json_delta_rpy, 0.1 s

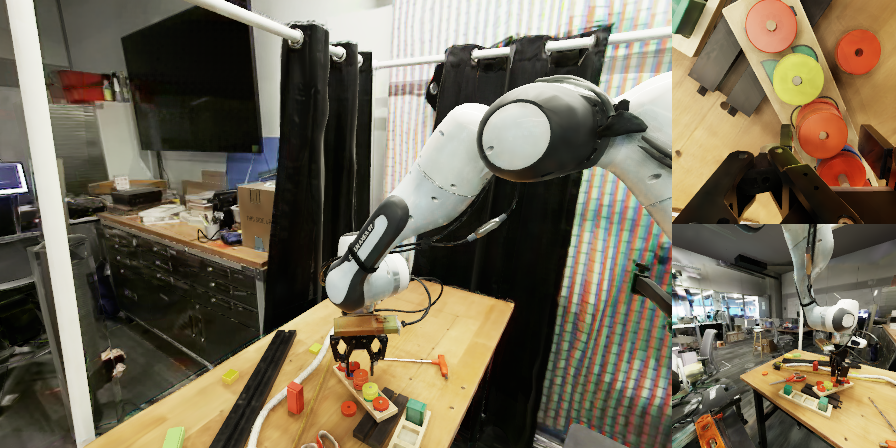R 599 -30 59, -9 4 -99, 66 75 -3, 48. Camera 136 468 606, 71 -65 -25, -68 -74 -1

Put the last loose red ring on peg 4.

{"arm": {"position": {"x": -0.3, "y": 1.5, "z": 8.1}}}
